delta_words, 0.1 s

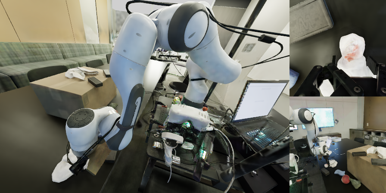R -206 566 215, -13 99 4, -34 -1 -94, 70. Camera 595, 8 53 85, 99 -15 0

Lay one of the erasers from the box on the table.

R right 5 up 46 near 3 tipaway 0 open 2
